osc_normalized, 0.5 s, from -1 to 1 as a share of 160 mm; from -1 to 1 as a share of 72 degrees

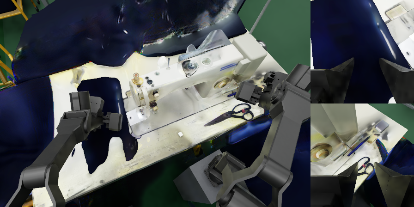R 139 -473 153, 37 -46 -81, -78 -63 0, 32. L 395 46 30, 40 -32 -86, -60 -80 2, 50. Camera 45 -3 718, 40 -21 -89, -47 -88 0

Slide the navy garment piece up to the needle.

[0.000, 0.000, 0.000, 0.000, 0.000, 0.000, 0.26, 0.003, 0.000, -0.052, 0.000, 0.000, 0.000, -0.17]
